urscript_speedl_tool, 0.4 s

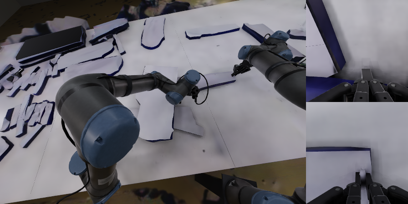R 570 714 600, -30 95 0, 95 30 0, 10. L 104 723 414, -15 97 17, -13 15 -98, 0. Camera 747, -9 87 48, 99 10 0

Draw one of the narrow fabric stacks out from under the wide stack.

speedl(in_tool([-0.016, 0.051, -0.015, 0.00, 0.01, 0.04]), a=5) # right
rq_move(255) # right
speedl(in_tool([0.000, 0.000, 0.000, 0.00, 0.00, 0.00]), a=5) # left
rq_move(255) # left
